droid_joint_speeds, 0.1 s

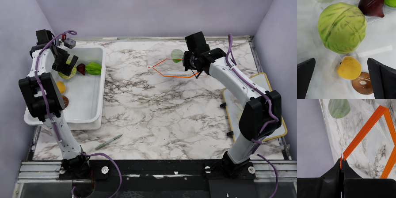R joints 25 97 85 -41 19 113, 430 -135 216, 65 -5 -76, -76 6 -65, 2. L joints 17 117 98 -40 7 40, 465 458 120, 51 5 -86, -35 -90 -26, 90. Camera -195 16 970, 50 2 -87, 0 -100 -2

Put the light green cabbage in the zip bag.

[0.00, 0.00, 0.00, 0.00, 0.00, 0.00, 1.00, -0.01, 0.23, 0.17, 0.07, -0.01, -0.01, 0.01]
